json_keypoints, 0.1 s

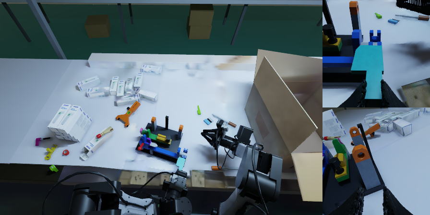R 382 -206 127, 50 85 -18, 81 -53 -25, 22. L 186 -75 108, 92 -28 -28, -30 -95 -1, 16. Camera -53 -8 872, 62 3 -78, 4 -100 -1
{"right": {"points": [322.5, -307.5, 148.2, 365.4, -194.6, 132.2, 399.5, -216.9, 121.6]}, "left": {"points": [76.0, -40.6, 141.1, 180.7, -91.6, 107.3, 191.3, -57.7, 107.8]}}

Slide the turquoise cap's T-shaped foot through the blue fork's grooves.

{"right": {"points": [322.5, -307.3, 148.1, 365.6, -194.5, 132.1, 399.1, -216.4, 121.7]}, "left": {"points": [77.9, -41.7, 141.7, 185.0, -85.5, 108.1, 191.0, -66.4, 108.4]}}
